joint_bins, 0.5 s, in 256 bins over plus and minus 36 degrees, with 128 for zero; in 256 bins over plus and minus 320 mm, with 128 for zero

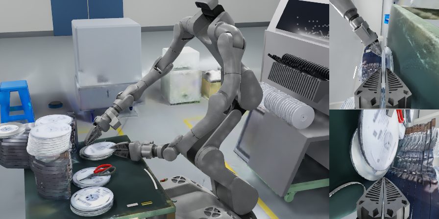R joints -48 -41 -32 -87 -56 -5 14, 626 -221 31, 79 23 -57, 51 26 82, 0. L joints 36 25 58 -55 65 -12 36, 532 -55 41, 66 -73 -14, -10 10 -99, 13. Base. Camera 1115 1726 939, -42 -84 -34, -90 45 0

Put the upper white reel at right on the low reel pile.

126 128 131 127 130 126 125 0 134 135 125 113 128 130 127 0 128 128 128
